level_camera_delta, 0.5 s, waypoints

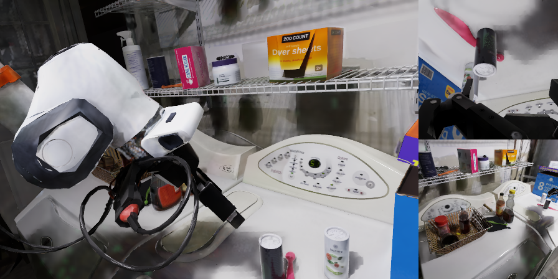R 0 258 419, 53 83 18, -35 2 94, 89. Camera 416, -4 29 96, 99 13 0

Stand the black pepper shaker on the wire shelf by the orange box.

R537524475508507484500
